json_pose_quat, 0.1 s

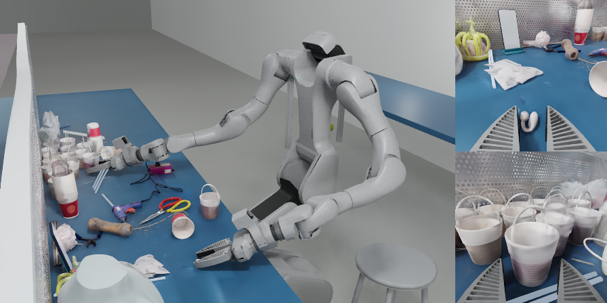R 477 -577 26, 69 -63 -34, -67 -74 1, 84. L 324 291 19, 78 -45 -43, -50 -87 1, 43. Base. Camera 774 1458 818, -39 -85 -34, -91 42 0
{"right": {"position": [0.477, -0.577, 0.026], "rotation": [0.210, 0.765, -0.294, 0.533], "gripper": 0.084}, "left": {"position": [0.324, 0.291, 0.019], "rotation": [0.140, 0.816, -0.216, 0.517], "gripper": 0.043}, "base": [0.000, 0.000, 0.000]}

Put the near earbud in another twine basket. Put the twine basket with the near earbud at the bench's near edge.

{"right": {"position": [0.482, -0.580, 0.024], "rotation": [0.210, 0.766, -0.294, 0.532]}, "left": {"position": [0.326, 0.291, 0.018], "gripper": 0.044}}
